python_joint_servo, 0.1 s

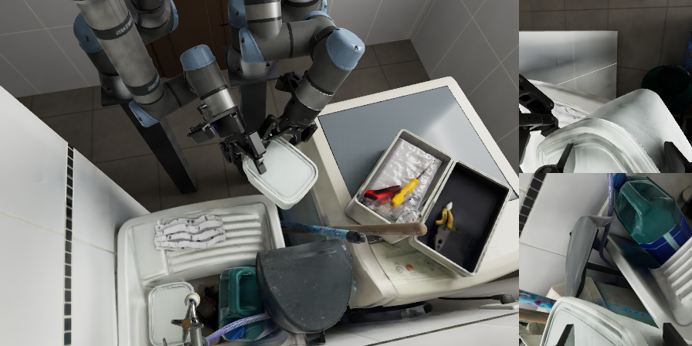R joints 117 -59 144 -231 -96 71, 424 132 384, 78 28 -56, -36 -53 -77, 78. L joints 89 -94 146 -156 -118 170, 365 202 384, 21 -47 -86, -4 87 -49, 79. Camera 738 87 1122, -39 7 -92, 19 98 0
right.servo_j([2.040, -1.038, 2.517, -4.030, -1.671, 1.242])
right.gripper.move(0.078)
left.servo_j([1.551, -1.641, 2.551, -2.729, -2.054, 2.964])
left.gripper.move(0.079)

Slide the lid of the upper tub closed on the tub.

right.servo_j([2.194, -1.044, 2.430, -3.943, -1.676, 1.232])
left.servo_j([1.756, -1.709, 2.592, -2.673, -2.096, 3.029])
left.gripper.move(0.078)
